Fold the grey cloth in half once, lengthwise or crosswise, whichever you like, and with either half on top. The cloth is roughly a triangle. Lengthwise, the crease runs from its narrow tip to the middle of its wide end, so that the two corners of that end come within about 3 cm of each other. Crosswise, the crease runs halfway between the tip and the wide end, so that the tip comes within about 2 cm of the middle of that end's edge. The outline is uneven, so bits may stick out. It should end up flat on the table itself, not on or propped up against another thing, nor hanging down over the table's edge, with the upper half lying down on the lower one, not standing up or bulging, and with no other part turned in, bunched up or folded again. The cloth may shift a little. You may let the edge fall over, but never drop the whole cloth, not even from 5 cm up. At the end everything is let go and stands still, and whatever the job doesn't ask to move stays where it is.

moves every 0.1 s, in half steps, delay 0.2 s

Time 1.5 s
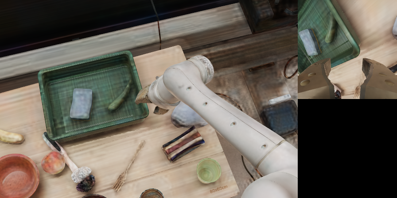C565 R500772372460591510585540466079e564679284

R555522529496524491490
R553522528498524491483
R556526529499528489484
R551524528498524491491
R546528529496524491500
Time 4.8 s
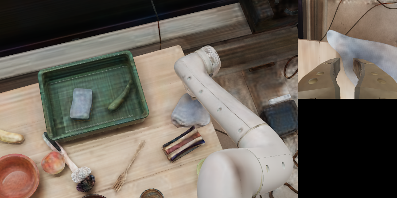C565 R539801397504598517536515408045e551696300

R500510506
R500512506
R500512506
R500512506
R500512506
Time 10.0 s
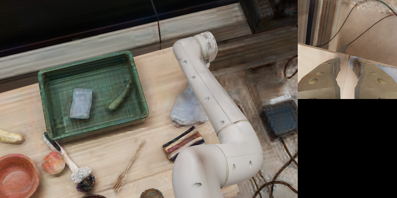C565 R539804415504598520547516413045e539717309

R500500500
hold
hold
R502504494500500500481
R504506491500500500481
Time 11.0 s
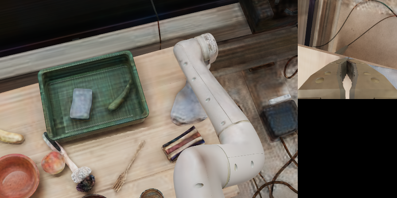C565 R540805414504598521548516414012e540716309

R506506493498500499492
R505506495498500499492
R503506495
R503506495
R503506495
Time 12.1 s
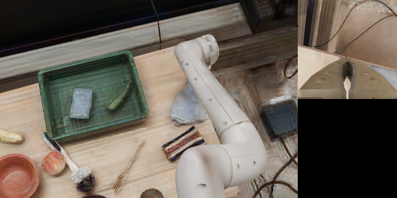C565 R540805414508597524547518414009e541710307

R498408493529508475492
R493414486524514473492
R486420484519516474492
R483430479513522474492
R484438475508526477492
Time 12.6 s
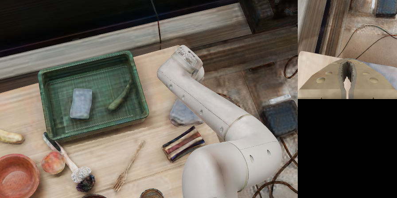C565 R542791409531587539543524413009e541688302

R480450474505528481492
R480458472502532484492
R480466474499534489492
R480470474498534493492
R484478473497536497492
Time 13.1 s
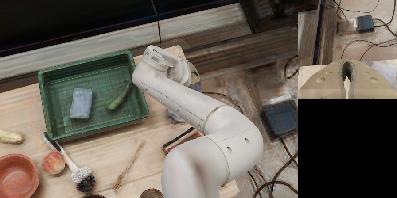C565 R541779400556577529521520404009e530681302

R484482473496536501492
R486490474497536503492
R486494474498536506492e464510511
R487500472499536510492e467504508
R488498476501536511492
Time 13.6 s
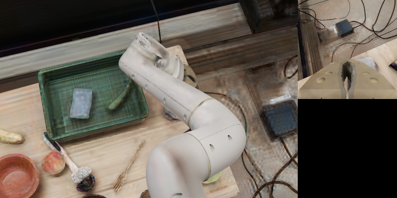C565 R538776391562578505488516402009e523685306

R488506474503536513492
R493514473502534515492
R495518472505534520492e507488496
R495520472509534521492e511478490
R498516475512530518492
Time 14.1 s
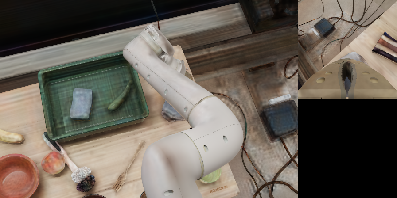C565 R535779383550585486455512412009e522687307

R494524474513528522492
R497530472515528522492
R496534474519528523492e551468472
R496540476521522524492e551468470
R499536481518516519492
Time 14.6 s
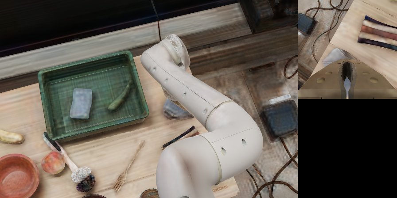C565 R533788375529595485431510429009e530682303

R502526486515512514492
R500522492513508512492
R502520494512504509492
R502518494508502508492
R501516496507502506492
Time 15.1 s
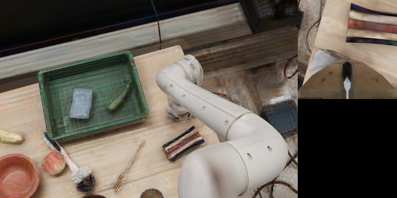C565 R532798371513599497421509439009e541677297

R501514496507502506492
R501512496505502505492
R500506500507502504492
R499506502507502504492
R499504502505502503492
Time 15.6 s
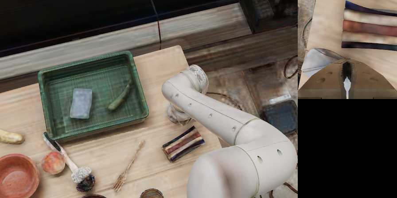C565 R532802370509600501420508441009e544677296

hold
hold
R499496504
R499496504
R499496504
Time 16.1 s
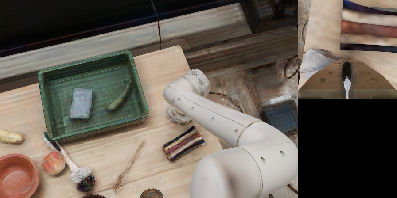C565 R532803370507600504419508442009e546676295

hold
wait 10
R500500500500500500520
R500498500500500500520
R506458500492500508520
R512418501482500514507
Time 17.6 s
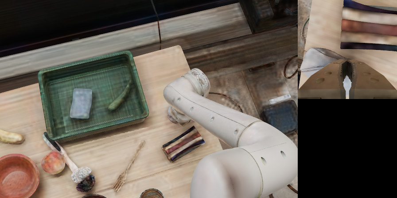C565 R532803370507600504419508442025e547676294

R534402511481502516507
R544408514481502516500
R562420516481502516500
R568428518482502514500
R547464510490502508500
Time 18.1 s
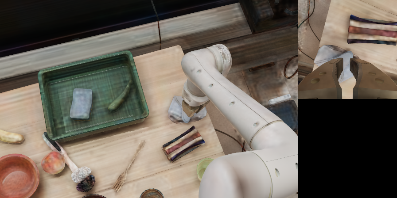C565 R537782371494599489420489441035e550677293

R515496504
R499506496
hold
hold
hold
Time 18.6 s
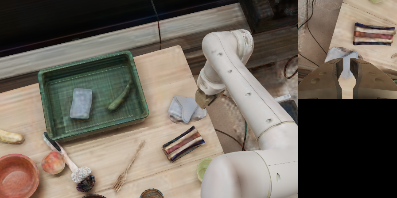C565 R545775373490598483420482443035e552682295

hold
hold
hold
hold
hold
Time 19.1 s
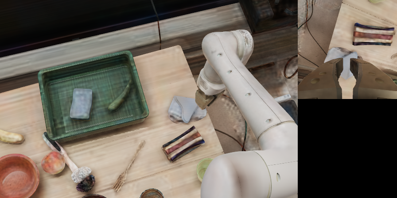C565 R544775373489598483420481443035e552682295

hold
hold
hold
hold
hold
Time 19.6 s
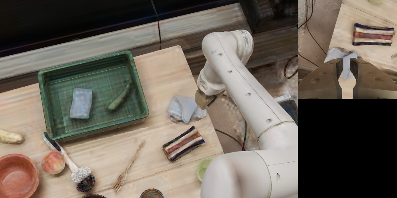C565 R544775373489598483420481443035e552682295

done
